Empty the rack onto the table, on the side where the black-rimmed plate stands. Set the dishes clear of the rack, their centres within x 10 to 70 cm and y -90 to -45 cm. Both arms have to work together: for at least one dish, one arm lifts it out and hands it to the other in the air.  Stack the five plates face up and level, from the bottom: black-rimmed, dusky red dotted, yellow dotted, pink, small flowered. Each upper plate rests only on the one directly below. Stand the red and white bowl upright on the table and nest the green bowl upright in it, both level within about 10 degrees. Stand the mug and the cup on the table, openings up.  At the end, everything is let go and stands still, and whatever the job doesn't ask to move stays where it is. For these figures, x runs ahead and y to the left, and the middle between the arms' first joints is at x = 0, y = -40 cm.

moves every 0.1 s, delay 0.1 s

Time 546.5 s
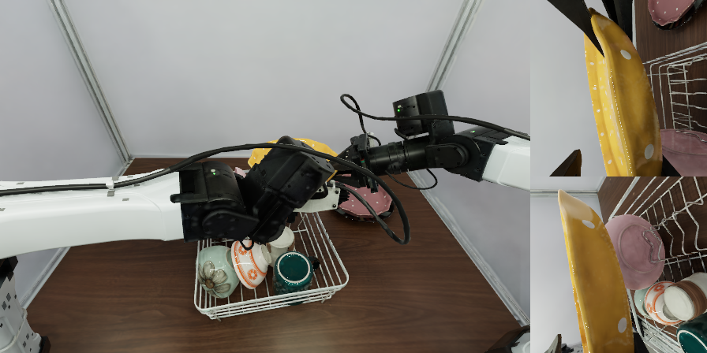C539 R528580356416547528542588479017 L508575347523538590493593463054

R495466505515497507490 L490499468497500502500
R496466506515497507490 L487496457497500501500
R497466507516498506490 L485494456493499496500
R497466508517498506490 L484496463489497491500
R499466511518499507490 L485505479484494489500
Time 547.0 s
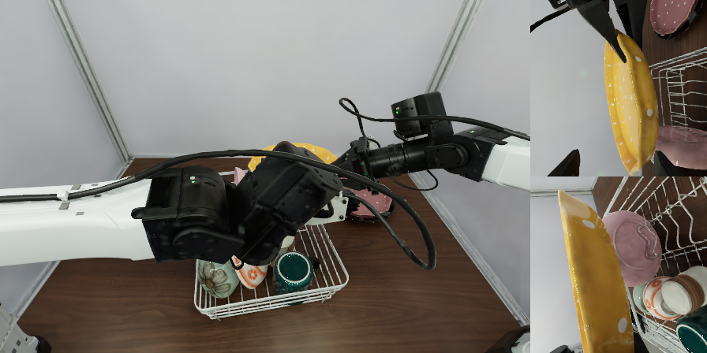C539 R528581355417549527543587475017 L508567335528535589497593464055

R502467514518500508490 L487513488480493488500
R506470517518502508490 L488519492478493488500
R509474518517504507490 L489523492475494488500
R514478521517507507490 L487526493474494488500
R517479523517509506490 L485526495473494488500
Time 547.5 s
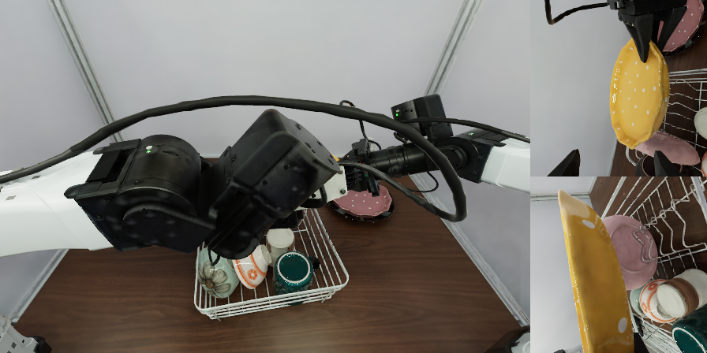C539 R530583356418550529544586474017 L505560331532540586523585452055

R519478525517510507490 L483527496472493488500
R521475526518511507490 L481527496472492488500
R523474527518512508490 L480526496471491488500
R524474528518513507490 L479528496471490488500
R525476528518513507490 L477530497470490489500
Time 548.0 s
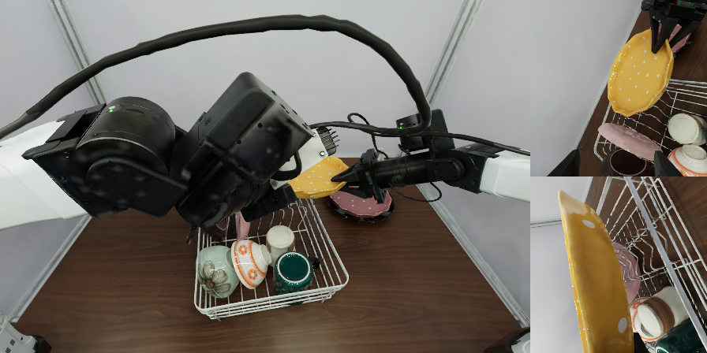C539 R538592361425554538544584467017 L501559332535550579545565439055

R525477529518514506490 L476533497470489489500
R526478530518514506490 L475535498469488490500
R526478531518514505490 L475536499469488490500
R527477531518514505490 L474541499469487491500
R527478532518514505490 L474544500469487492500
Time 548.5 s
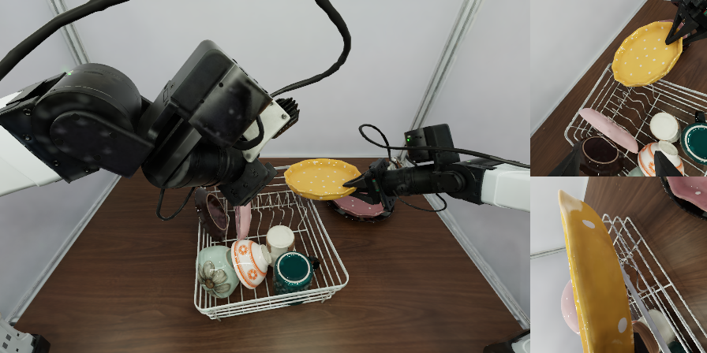C539 R548600366434558548540581458017 L493559335537559572566538435055

R528480532518514504490 L473549500468487493500
R528482532517515504490 L474553501468487493500
R528483533517515503490 L475556502468487493500
R529484533517515503490 L477557502468486492500
R529486534516515503490 L480554503469486489500
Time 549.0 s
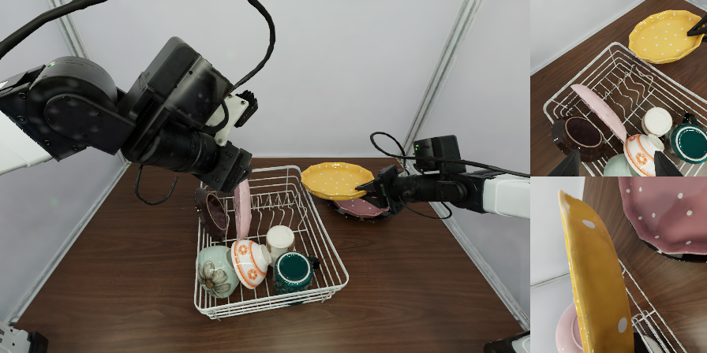C539 R558607370445560558535580451017 L484565341536568564581511442055

R531489534516515502490 L483552504470486487500
R531491534515516502490 L486551505471486486500
R531491533515516501490 L488549506471486485500
R532490533516516501490 L493547507472486483500
R532489534516516500490 L496547507472487482500
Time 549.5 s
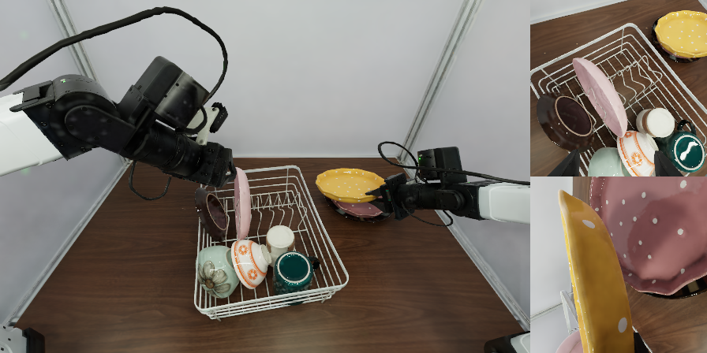C539 R569616374457564564528577443017 L476574348538574556590485459055

R531490533517515500490 L501544506473488482500
R528490532517513500490 L505539504475489482500
R522486529517510501490 L507534500477492485500
R515483527518507501490 L510536498479494489500
R509479526519505502490 L510539497481497493500
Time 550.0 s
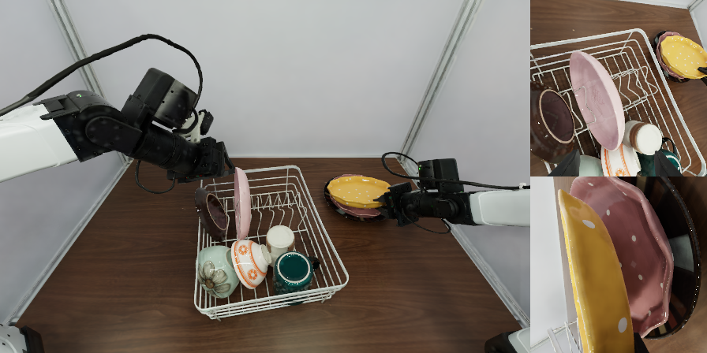C539 R577625377468567567522574437017 L475579355546572552589460476055

R506477525519503502490 L511543497482498496500
R505477523518503502490 L509548497482499499500
R506478521517503501490 L508549497481499500500
R506480520516503501490 L507550496481499501500
R506481519515502501490 L506549496482499501500
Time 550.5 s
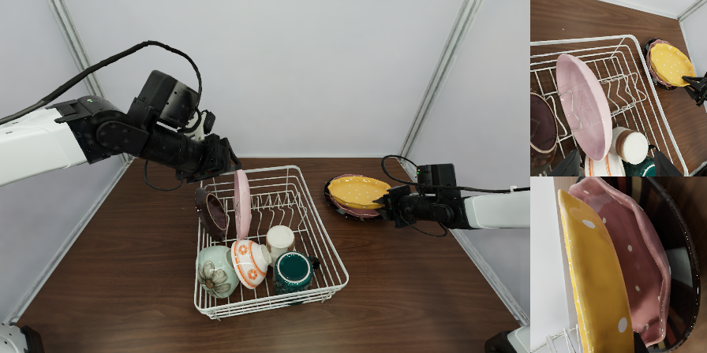C539 R578628378469565570521576439017 L478579358551569552585452480055

R506483519515502501490 L505549495482499501500
R506483517514502501490 L504548494483500502500
R506482516513503501490 L502546492483500502500
R506481515513503501490 L501544491483501503500
R506481514512503501490 L500544490483501504500
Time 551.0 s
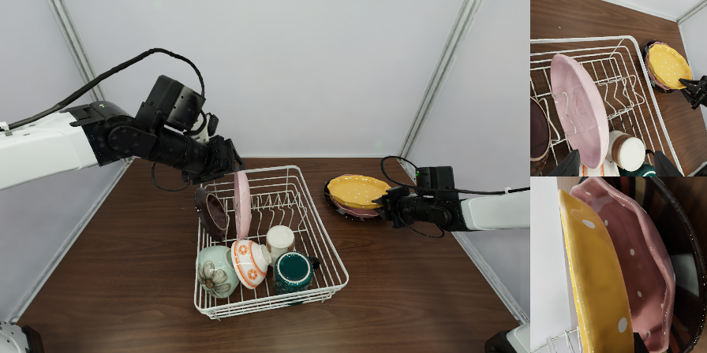C539 R578628380469563571521578440017 L480581359552568552584449482055

R506481514512502501490 L499543490483501504500
R506480514512502501490 L499543490483501504500
R506480514512502501490 L499540490485501504500
R505480514512502500490 L498529489488501503500
R502480514511501500490 L498514490493501502500
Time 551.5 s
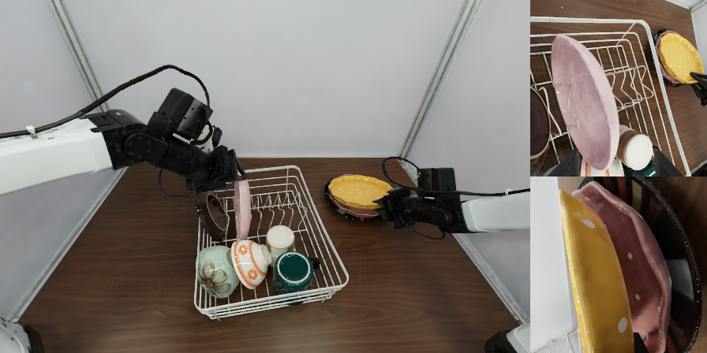C539 R579629380470562572520578441017 L480590359550574544585450487055

R500480514511500500490 L499502494497501500500
R498480513510500501490 L499498498
R498483511508500501490 L499497500
R498487508506500501490 L499496501
R499491505504500500490 L499496501
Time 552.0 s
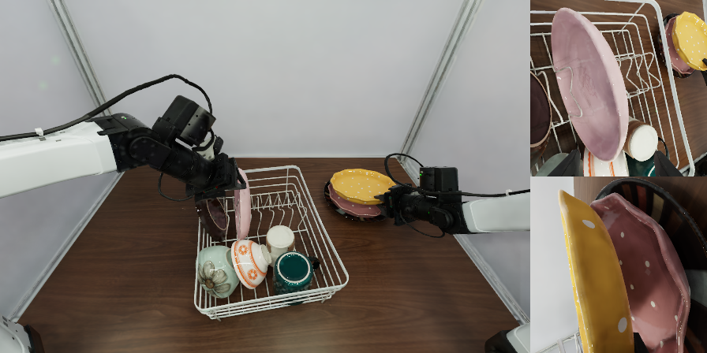C539 R579626382471557577519582446017 L480593356550577540586450489055

R499494503 L499496501
R499496502 L500496501
R499497501 L499496501
R499498501 L500496501
R499498500 L500496501
R499498500 L500496501
R499498500 L500496501
R500498500 L500497501
R500498501 L500497501
R500498501 L500497501
R499498500 L500497501
R499498500 L500497501
R500498501 L500497501
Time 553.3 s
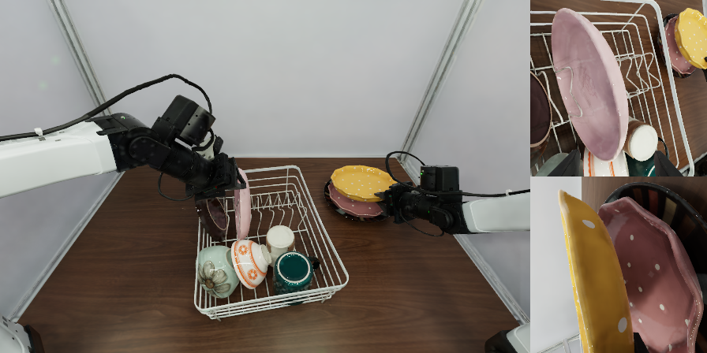C539 R580624383471555578519583448017 L480593356550577540586450489055

R501498501 L500498501
R500498501
R500498500
R499502501 L501499501501500500474
R499506501 L501499501501500500474
R499509502501499500490 L504503504501500500483
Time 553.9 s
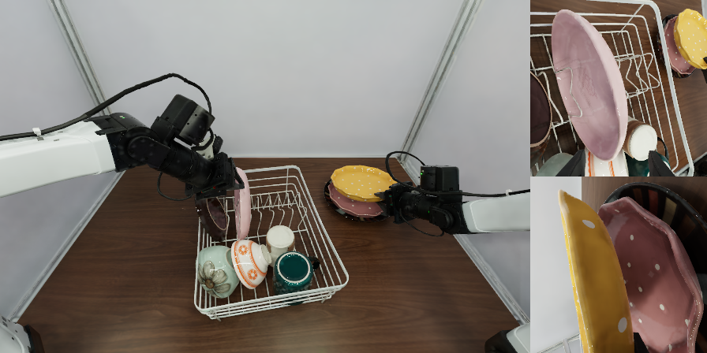C539 R580624383471555578519583448017 L480592356550577540586450489038

R499513502 L508507508
R499517502 L512513512
R498521501501498500490 L515518514
R498521499 L515521514
R499520497 L514522513
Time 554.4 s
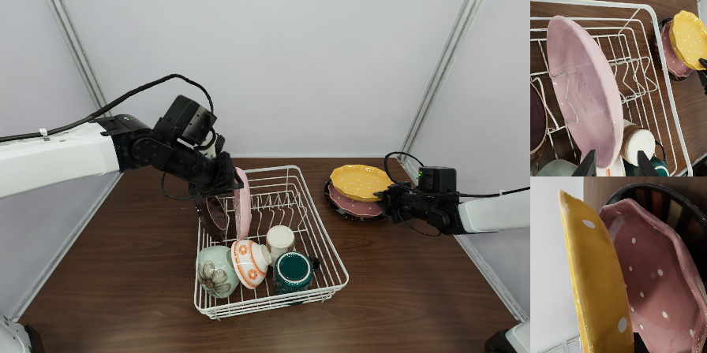C539 R579626385471554579519584450017 L482593358551576541585449488030

R498519495 L513519511
R498519494 L513515510
R498520492 L512516509
R498522491498498499490 L512516508
R498522491497498499490 L512516508
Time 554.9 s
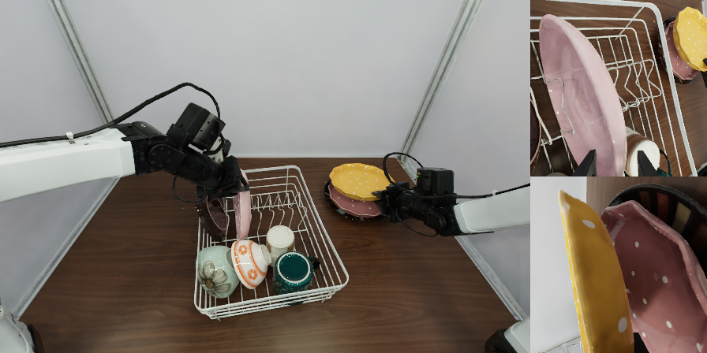C539 R579627386471552581519586452017 L484597361551576541585449488030

R498523491497498499490 L512517508
R499521491497498499490 L510515507
R499520491 L509512505
R499518491 L508509504
R499518491 L507508503
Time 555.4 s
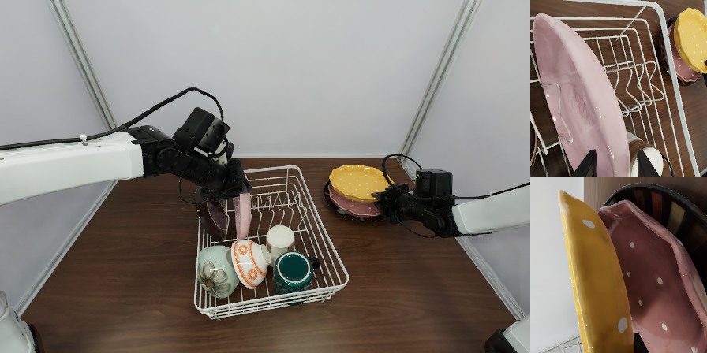C539 R579628386471552580519586452017 L485600362551576541585449488030

R499519491498498499490 L506509503
R499519490498498499490 L506509503
R499518491497498499490 L506508503
R498511494 L504506502
R498508495497498500490 L502501500
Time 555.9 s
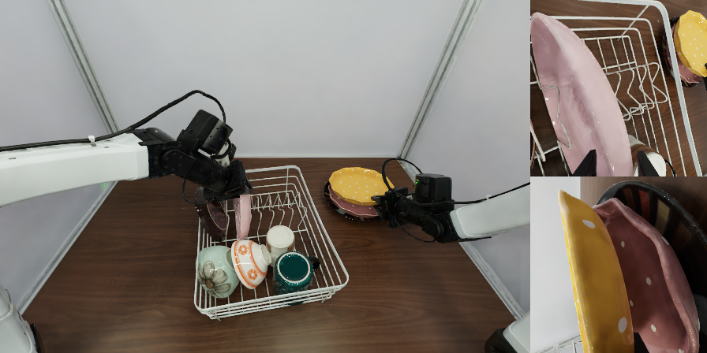C539 R579630385471551581519586453017 L486602364550576541586450489030

R498508495497499500490 L501498499
R499508495497499500490 L501498498
R499508495497499500490 L501498498
R499507496497499500490 L501498498
R500507496497499500490 L501498499
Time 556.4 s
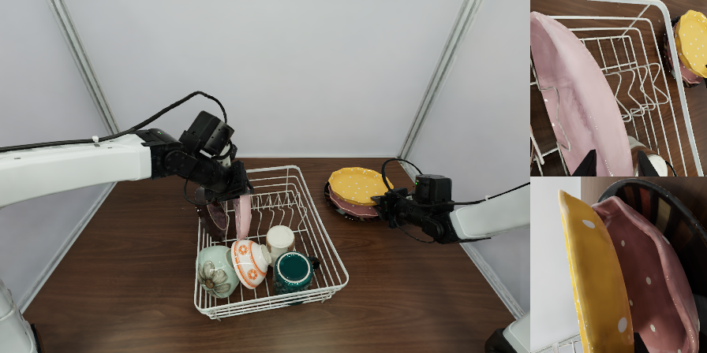C539 R579630385470551581520586453017 L487602364550577541586450489030

R499507496497500500490
R500507496497500500490
R500507496497500500490
R501506496497500500490
R501507496497500500490
R500506496497500500490
R500506496497500500490
R500506497497500500490
R501506497497500500490
R500506497497500500490
R500506497497500500490
R500506497497500500490
R501503496497500500490
R501501494497500500490
R501501493497500500490
R501501491497500500490
R501504491
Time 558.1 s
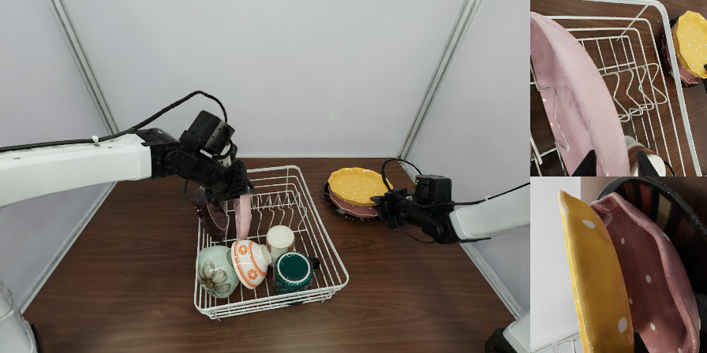C539 R579630385469551580520586453017 L487602364550576541586450489030

R501507492
R501506494
R502506495
R502505496
R502504496
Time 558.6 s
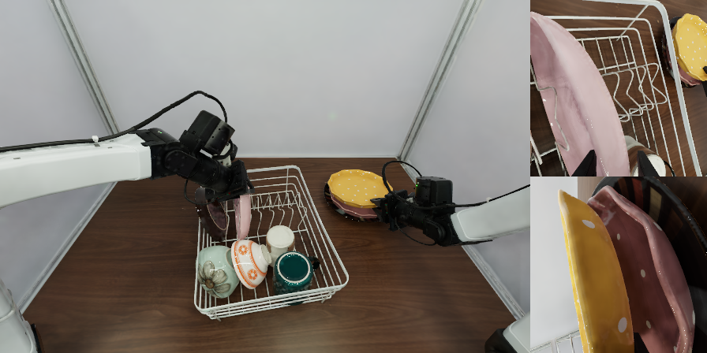C539 R578631383468551580520586453017 L487602364550576541586450489030

R502504496
R502504496
R502504497
R502503497
R502503497
R502503498
R502503498
R502501499
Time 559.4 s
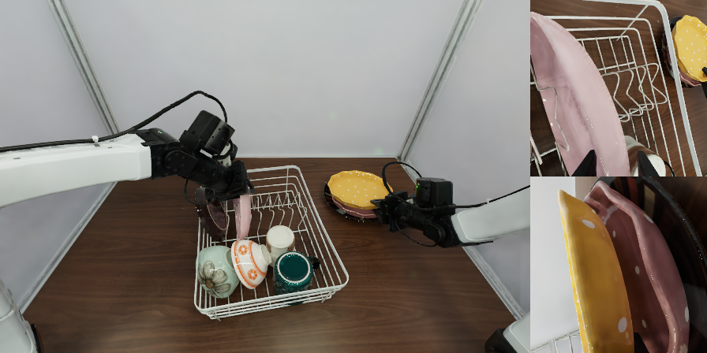C539 R578632383468552579520586452017 L487602364550576541586450489030

R502501499
R502502499
R502502500
R501501500
R501502500
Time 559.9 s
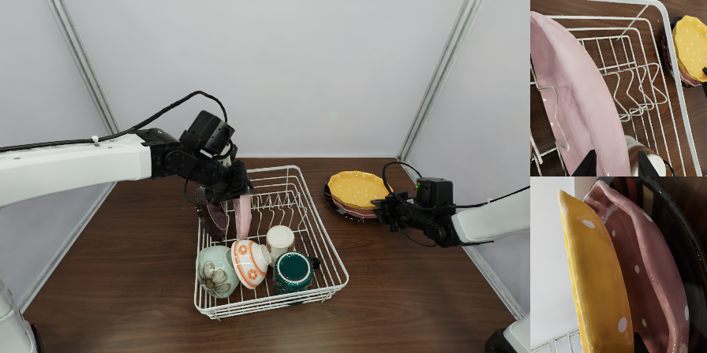C539 R579632383468552579520585452017 L487602364550576541586450489030

R502501500
R502501500
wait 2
R501496501
R501491501499500499490
R501486501
R501481502499500499490
R502479504498500499490
R502476507499500498490
R498471511501498498490
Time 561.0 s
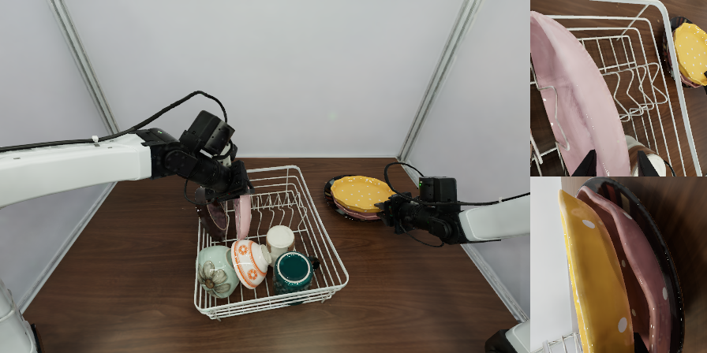C539 R580632379471559575521581445017 L487602364550576541586450489030

R498470511501499498490
R498472512
R498474512505500500490
R497476513507499500490
R497477514507500501490
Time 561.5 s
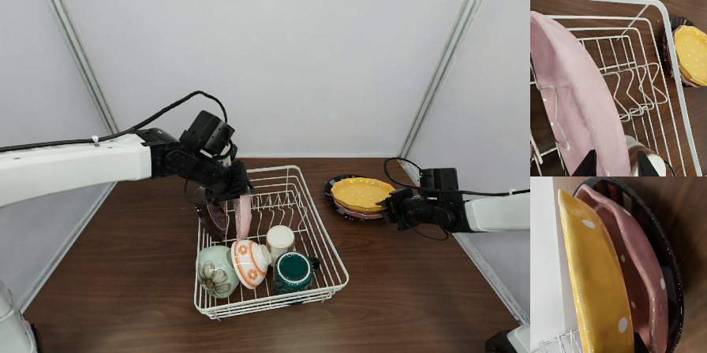C539 R581630378472565571524576440017 L487602364550576541586450489030

R497477515507500501490
R497477515508500501490
R497478514508500501490
R498478514508500501490
R498479514508500501490
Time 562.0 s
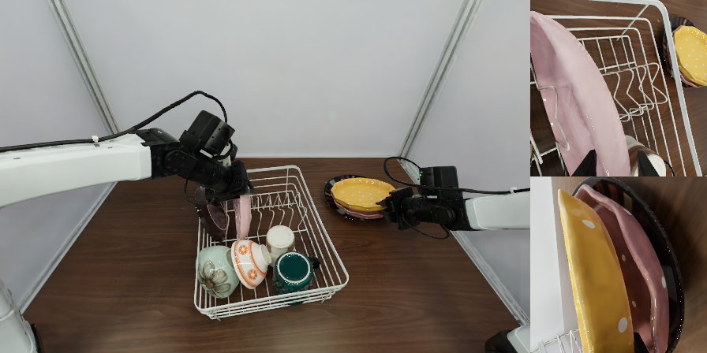C539 R581629378472566570524575439017 L487602364550576541586450489030

R499479514508500501490
R499481513509500501490
R499482512509500501490
R498482512509500501490
R498482511508500501490
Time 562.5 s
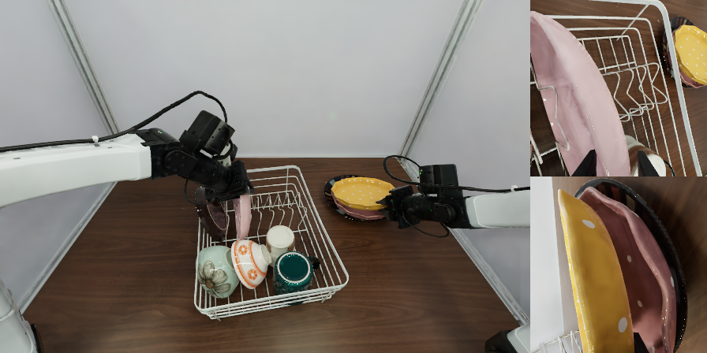C539 R581629379472566570524575438017 L487602364550576541586450489030

R498483511508500501490
R498483511508500501490
R498484510507500501490
R499487507506500501490
R499491504504499501490
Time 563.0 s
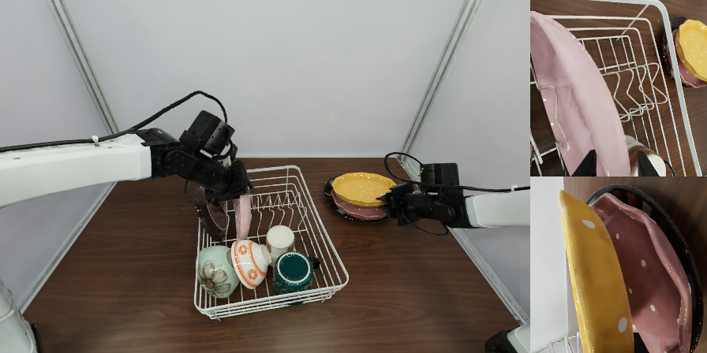C539 R581626381473563573524578442017 L487602364550576541586450489030

R499496501
hold
R498503498
R499504497
R499504497
R500506496499500500490
R500508494501500500490
R501510492502500500490
R504513489503501500490
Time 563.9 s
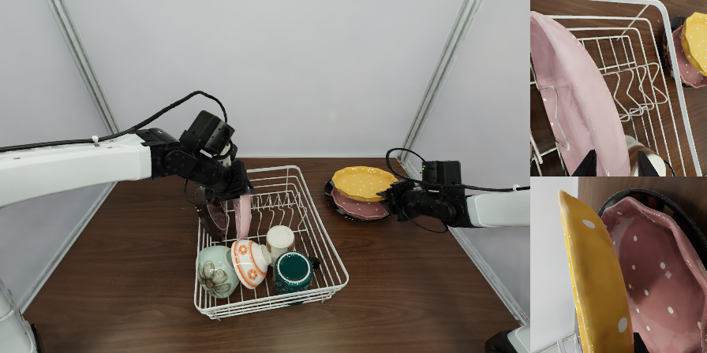C539 R581623383472559576523581446017 L487602364550576541586450489030

R504519485502501500490
R504522483502501500490
R504518487
R503516491
R503516494
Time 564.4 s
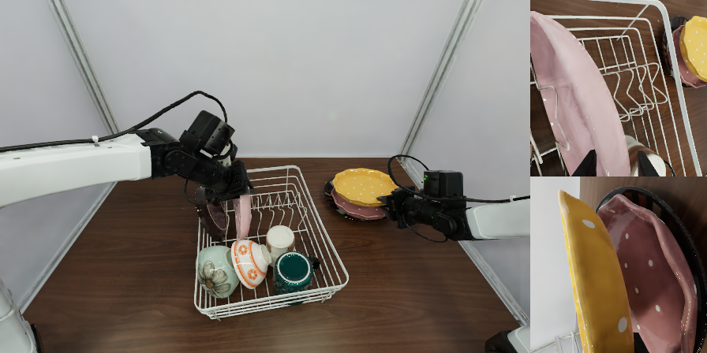C539 R581626380472555579523583450017 L487602364550576541586450489030

R503519493
R503526491
R504532489495501500490
R504534489494501500490
R504532488494501500490
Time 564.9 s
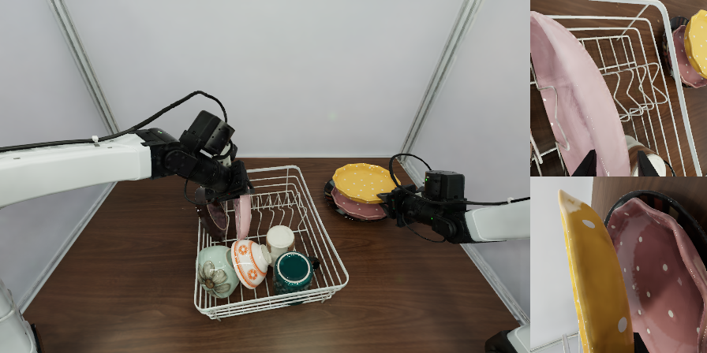C539 R581625382472550582523586455017 L487602364550576541586450489030

R503528488494501500490
R503525489494501500490
R504524489494501500490
R504524489494501500490
R503523489494501499490
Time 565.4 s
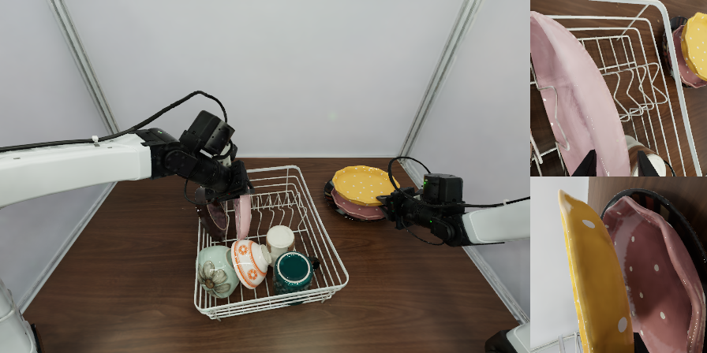C539 R581627381472551581523586454017 L487602364550576541586450489030

R503518492495501499490
R502508496
R501502500
R501503499
R501502499
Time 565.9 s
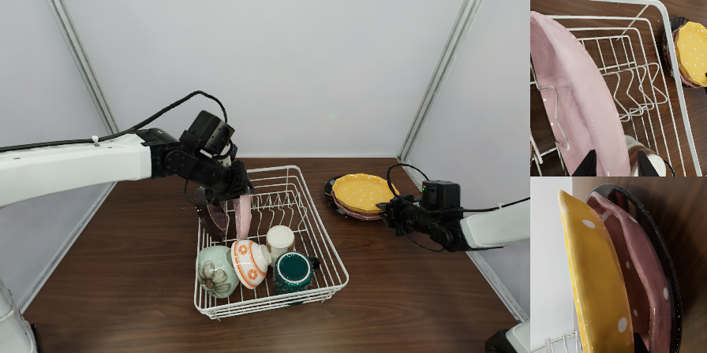C539 R581631379472554579522584451017 L487602364550576541586450489030

R501502499
R501502499
R501502499
R501502499
R501502499
R501502499
R501502499
R501502499
hold
R500502499
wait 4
R500502500500499501490
R499504500
R499505501502499502490
R498506502503500502490
R498506502503500503490
R497507502503500503490
R496507502502500504490
R496508502502500504490
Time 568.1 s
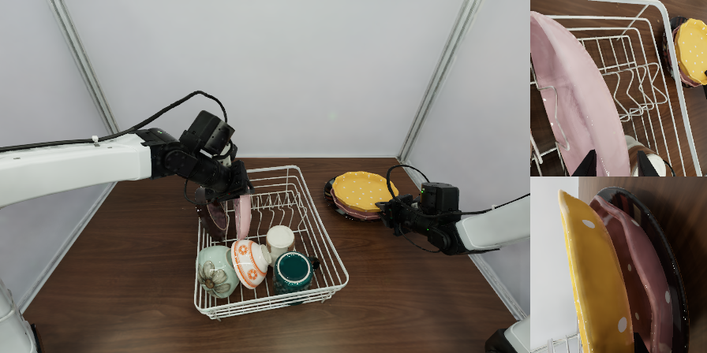C539 R581632381472550582522587455017 L487602364550576541586450489030

R495508502502499505490
R495509501502499505490
R495508499501499505490
R495507497500499504490
R495507495498498503490
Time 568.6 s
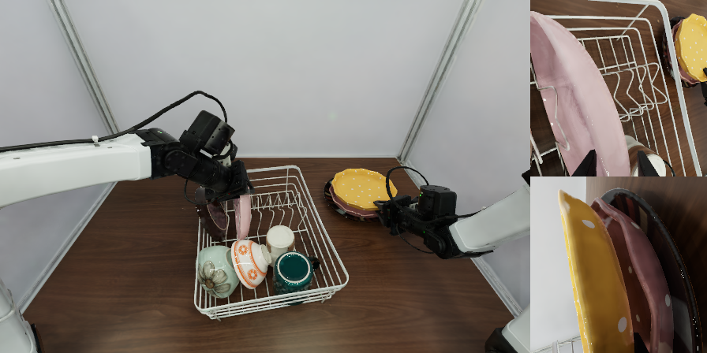C539 R581633383472545585519589459017 L487602364550576541586450489030

R496507495497498503490
R496507495497498503490
R495507495497498503490
R495507495497498502490
R495507495497498502490
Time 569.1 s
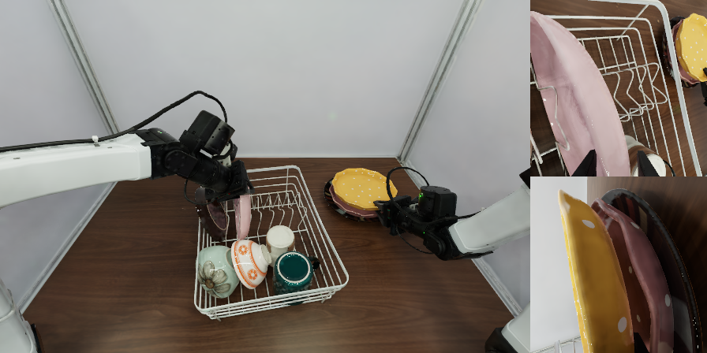C539 R581633383472544585518590460017 L487602364550576541586450489030

R496507496497498501490
R497507496497498501490
R498507496497499501490
R498507496497499501490
R499507496
